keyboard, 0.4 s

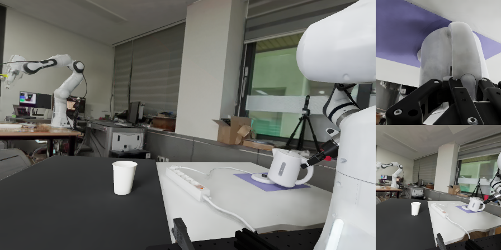R 586 177 892, -50 72 48, -65 6 -76, 18. Camera 311, 0 4 100, 100 -10 0

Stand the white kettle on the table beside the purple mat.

> d18 r13 s41 k6 e5 l4 x17
